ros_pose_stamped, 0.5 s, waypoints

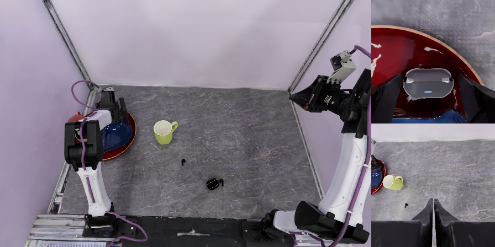R 336 -312 430, 83 38 -40, 24 -90 -35, 0. L 522 389 25, 64 25 -72, 34 -94 -2, 80. Camera -101 24 939, 54 0 -84, 2 -100 1
right_pose: {position: {x: 0.3362, y: -0.3117, z: 0.4300}, orientation: {x: -0.837, y: -0.014, z: -0.501, w: 0.219}}
right_gripper: {position: 0.0000}
left_pose: {position: {x: 0.5219, y: 0.3893, z: 0.0254}, orientation: {x: -0.915, y: -0.160, z: -0.365, w: 0.072}}
left_gripper: {position: 0.0799}

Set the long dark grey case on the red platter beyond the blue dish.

right_pose: {position: {x: 0.3360, y: -0.3113, z: 0.4296}, orientation: {x: -0.838, y: -0.010, z: -0.501, w: 0.216}}
left_pose: {position: {x: 0.5119, y: 0.3891, z: 0.0654}, orientation: {x: -0.918, y: -0.159, z: -0.357, w: 0.071}}
left_gripper: {position: 0.0788}
